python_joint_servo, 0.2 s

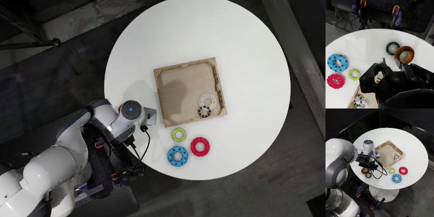R joints 2 -7 15 -152 -1 140 3, 378 110 69, -8 -5 -100, -28 96 -3, 43. Camera 475 32 1387, 3 6 -100, 91 -40 0
arm.servo_j([0.042, -0.128, 0.264, -2.658, -0.015, 2.438, 0.046])
arm.gripper.move(0.043)

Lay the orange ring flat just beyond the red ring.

arm.servo_j([0.088, -0.108, 0.350, -2.641, -0.097, 2.431, 0.210])
